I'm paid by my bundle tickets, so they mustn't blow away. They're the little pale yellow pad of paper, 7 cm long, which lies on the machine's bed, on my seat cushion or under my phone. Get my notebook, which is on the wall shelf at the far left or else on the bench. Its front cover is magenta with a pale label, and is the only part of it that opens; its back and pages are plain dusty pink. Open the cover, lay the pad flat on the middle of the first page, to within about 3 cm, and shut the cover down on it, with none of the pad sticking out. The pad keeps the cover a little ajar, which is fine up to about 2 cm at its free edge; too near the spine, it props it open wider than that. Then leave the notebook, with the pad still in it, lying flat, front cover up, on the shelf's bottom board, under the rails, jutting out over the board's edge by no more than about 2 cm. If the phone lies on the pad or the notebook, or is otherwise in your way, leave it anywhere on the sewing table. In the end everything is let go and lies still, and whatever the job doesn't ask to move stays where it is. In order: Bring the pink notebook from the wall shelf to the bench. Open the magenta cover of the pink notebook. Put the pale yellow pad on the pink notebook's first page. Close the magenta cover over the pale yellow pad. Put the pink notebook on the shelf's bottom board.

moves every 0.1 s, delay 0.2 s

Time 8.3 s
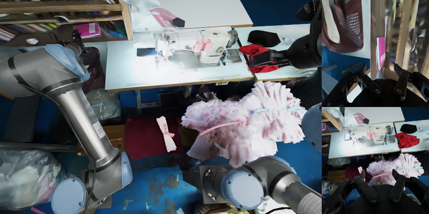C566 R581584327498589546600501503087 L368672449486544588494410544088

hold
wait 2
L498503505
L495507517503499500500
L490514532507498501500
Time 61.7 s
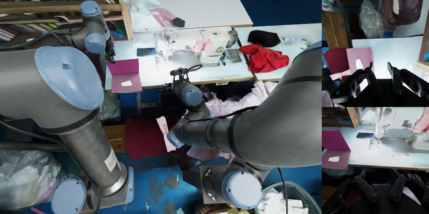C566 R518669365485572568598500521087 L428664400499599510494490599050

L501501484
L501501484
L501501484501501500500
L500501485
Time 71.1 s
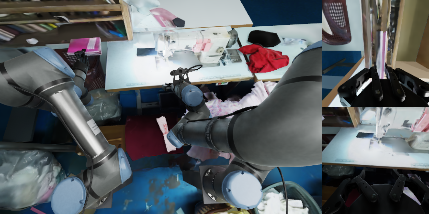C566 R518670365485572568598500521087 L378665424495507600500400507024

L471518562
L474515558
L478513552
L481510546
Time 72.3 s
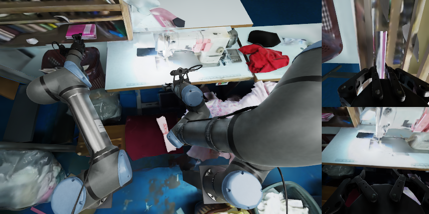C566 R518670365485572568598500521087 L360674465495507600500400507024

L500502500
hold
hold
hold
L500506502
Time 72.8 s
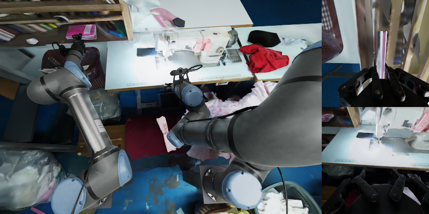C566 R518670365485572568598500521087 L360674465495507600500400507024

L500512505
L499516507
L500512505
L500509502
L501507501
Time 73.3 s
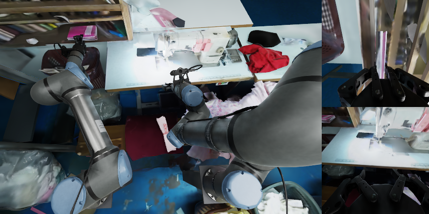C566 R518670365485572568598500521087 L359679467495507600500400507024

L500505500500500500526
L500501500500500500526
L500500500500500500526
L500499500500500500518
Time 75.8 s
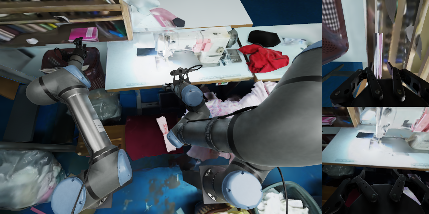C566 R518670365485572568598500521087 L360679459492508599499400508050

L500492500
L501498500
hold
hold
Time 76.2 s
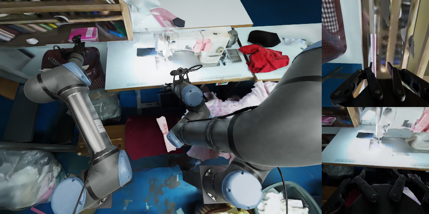C566 R518670365485572568598500521087 L360675459489508599499400508050

L499501506
L499501511
L498502515
L499504513
L499504512
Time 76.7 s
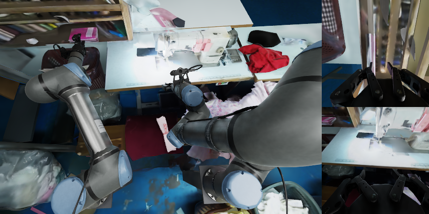C566 R518670365485572568598500521087 L360675462489507599499400507050

L499503510
L499503510
L499504509
L500504507
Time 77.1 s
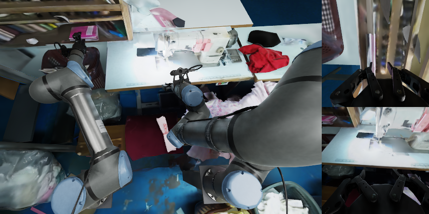C566 R518670365485572568598500521087 L359675466489507599499400507050

L500504505
L500503505
L500503506
L500503505
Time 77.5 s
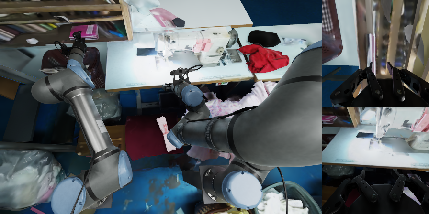C566 R518670365485572568598500521087 L359675469489507599499400507050

L500504503
L500504501
L500503499
L501503497
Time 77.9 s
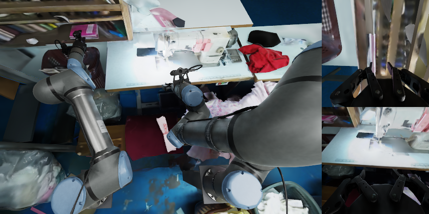C566 R518670365485572568598500521087 L359675470489507599499400507050

L501502496
L500499496
L500497496
L499498497
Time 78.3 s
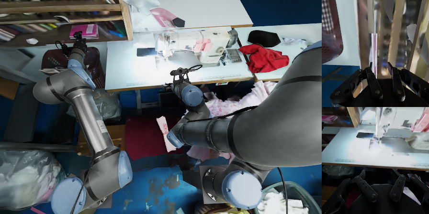C566 R518670365485572568598500521087 L359676469489508599499400508050

L500493497501500500537
L499489497501500500537
L500490497501500500536
L499495499500500500524
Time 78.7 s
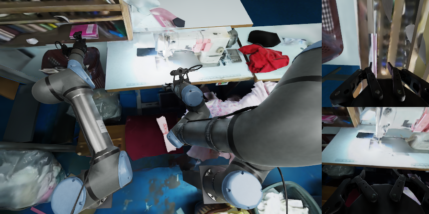C566 R518670365485572568598500521087 L360675468489507599499400507063

L499498500500500500512
hold
hold
hold
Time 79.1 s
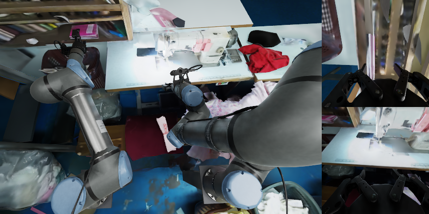C566 R518670365485572568598500521087 L360674467489507599499400507087

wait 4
L500500496
L500501487497500500500
L501500474495500500500
L503499464493500500500
L505498459493500500500
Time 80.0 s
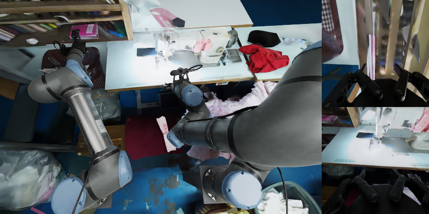C566 R518670365485572568598500521087 L359674463489511599499401511087

L507498461493500499500
L505497471495501499500
L503498486
L500499496
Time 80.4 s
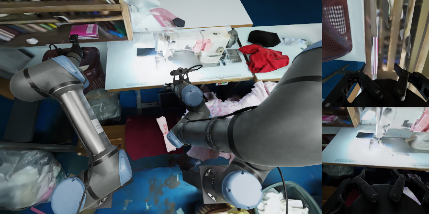C566 R518670365485572568598500521087 L362673450490519598497402519087

hold
hold
hold
hold
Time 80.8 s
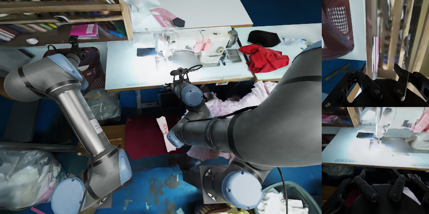C566 R518670365485572568598500521087 L361673449490520598498402519087

hold
hold
hold
hold
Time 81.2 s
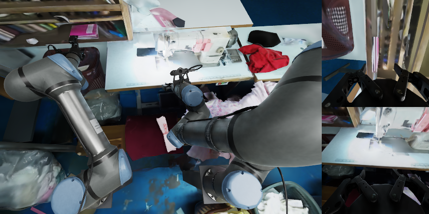C566 R518670365485572568598500521087 L361673449490519598498402519087

hold
hold
hold
hold
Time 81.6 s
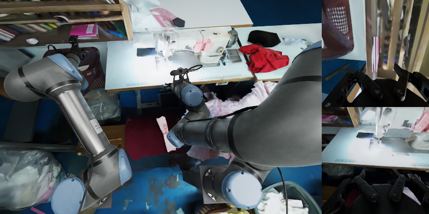C566 R518670365485572568598500521087 L361673449490519598498402519087

hold
hold
hold
hold
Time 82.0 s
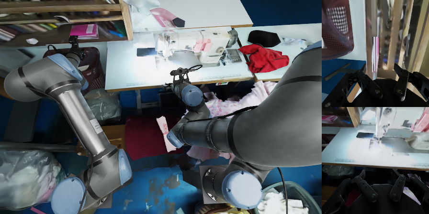C566 R518670365485572568598500521087 L361673449490519598498402519087

done
